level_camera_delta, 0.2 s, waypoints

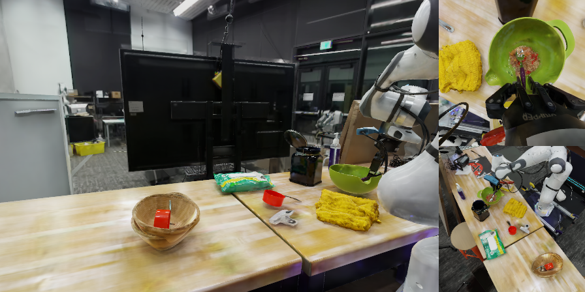R 603 270 839, -20 97 16, 68 1 74, 27. Camera 352, 0 19 98, 100 -1 0

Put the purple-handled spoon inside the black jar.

R497508502501497499499
